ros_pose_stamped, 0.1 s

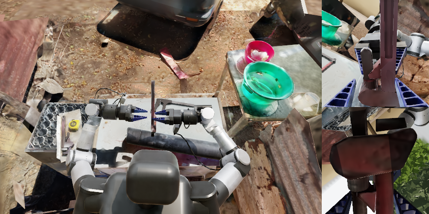R 407 -1 322, -2 99 -14, -82 6 57, 56. L 418 49 328, 2 -100 -2, -84 -3 53, 56. Camera 23 -49 1208, 45 1 -89, 3 -100 0
right_pose: {position: {x: 0.4074, y: -0.0013, z: 0.3219}, orientation: {x: -0.355, y: 0.668, z: 0.584, w: 0.294}}
right_gripper: {position: 0.0556}
left_pose: {position: {x: 0.4179, y: 0.0485, z: 0.3284}, orientation: {x: 0.628, y: -0.337, z: 0.344, w: 0.611}}
left_gripper: {position: 0.0558}

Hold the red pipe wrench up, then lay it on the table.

right_pose: {position: {x: 0.4074, y: -0.0013, z: 0.3219}, orientation: {x: -0.356, y: 0.667, z: 0.585, w: 0.294}}
right_gripper: {position: 0.0401}
left_pose: {position: {x: 0.4175, y: 0.0420, z: 0.3334}, orientation: {x: 0.619, y: -0.341, z: 0.344, w: 0.619}}
left_gripper: {position: 0.0559}
